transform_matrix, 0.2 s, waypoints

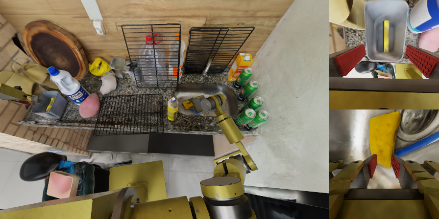R 556 -520 51, 44 20 -87, -82 -31 -48, 32. L 566 407 299, 20 -2 -98, -12 -99 -1, 81. Base. Camera 95 -280 916, 46 -4 -88, -14 -99 -2
right matrix: 0.374 -0.817 0.440 0.556 -0.927 -0.315 0.204 -0.520 -0.028 -0.484 -0.875 0.051; gripper: 0.032
left matrix: 0.972 -0.122 0.199 0.566 -0.120 -0.993 -0.019 0.407 0.200 -0.006 -0.980 0.299; gripper: 0.081
base: 0.000 0.000 0.000

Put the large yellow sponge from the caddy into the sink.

right matrix: 0.373 -0.843 0.388 0.549 -0.928 -0.329 0.177 -0.523 -0.021 -0.426 -0.905 0.057; gripper: 0.034
left matrix: 0.972 -0.122 0.200 0.566 -0.121 -0.992 -0.018 0.407 0.200 -0.007 -0.980 0.299; gripper: 0.083
